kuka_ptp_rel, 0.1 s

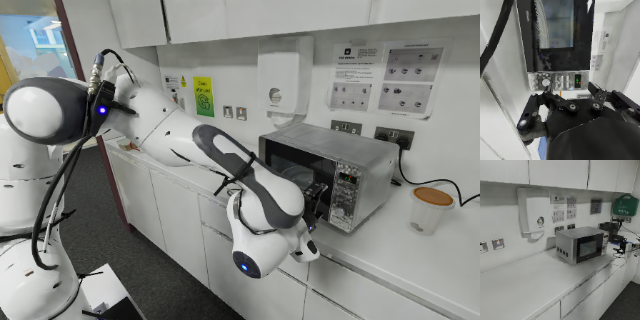R joints 0 16 -39 -127 136 118 -55, 631 -324 165, 100 -1 -5, 5 0 100, 88. Camera 48 -556 565, 65 64 -41, 69 -73 -3

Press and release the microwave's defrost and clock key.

PTP_REL {A1 0.13, A2 0.02, A3 -0.13, A4 -0.01, A5 0.04, A6 -0.01, A7 0.02}
GRIP(87.4)
